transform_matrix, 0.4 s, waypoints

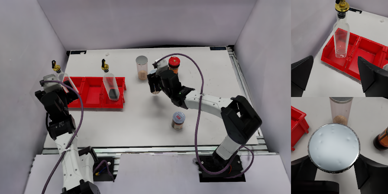R 385 -8 174, 83 42 -35, 46 -89 2, 60. L 270 425 260, 90 40 -18, 41 -91 0, 85. Camera -199 17 952, 53 3 -85, -1 -100 -4
right matrix: 0.307 0.457 0.835 0.385 0.178 -0.889 0.422 -0.008 0.935 0.019 -0.355 0.174; gripper: 0.060
left matrix: 0.168 0.407 0.898 0.270 0.073 -0.913 0.401 0.425 0.983 -0.002 -0.183 0.260; gripper: 0.085

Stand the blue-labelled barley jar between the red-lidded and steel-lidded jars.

right matrix: 0.353 0.057 0.934 0.529 0.026 -0.998 0.051 -0.037 0.935 0.006 -0.354 0.150; gripper: 0.018
left matrix: 0.166 0.408 0.898 0.270 0.072 -0.913 0.402 0.425 0.983 -0.002 -0.181 0.260; gripper: 0.086
